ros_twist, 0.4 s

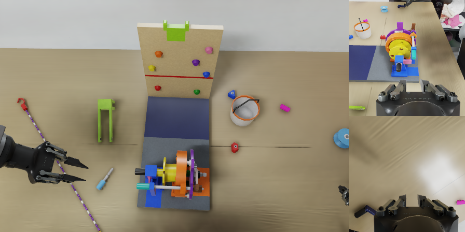R 330 -480 80, 59 -10 -80, 54 79 29, 24. L 341 224 221, -5 -71 -71, -100 5 3, 30. Camera 152 1 913, 45 0 -90, 0 -100 0

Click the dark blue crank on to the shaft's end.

right_twist: {linear: {x: 0.007, y: -0.222, z: -0.039}, angular: {x: -0.67, y: -0.21, z: 0.73}}
right_gripper: {position: 0.023}
left_twist: {linear: {x: 0.000, y: 0.000, z: 0.000}, angular: {x: 0.00, y: 0.00, z: 0.00}}
left_gripper: {position: 0.030}
